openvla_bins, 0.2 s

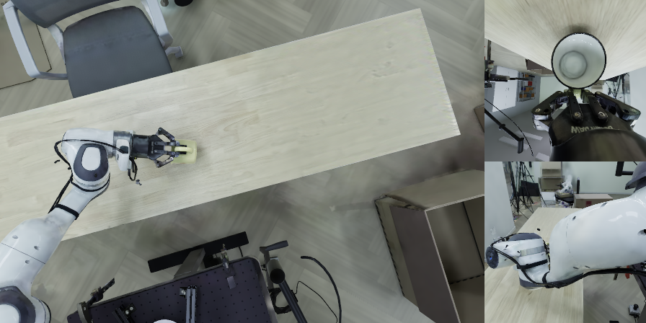R -203 -40 986, 90 6 42, 4 -100 6, 17. Camera 1097, 0 -4 -100

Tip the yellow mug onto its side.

126 130 138 128 134 128 0
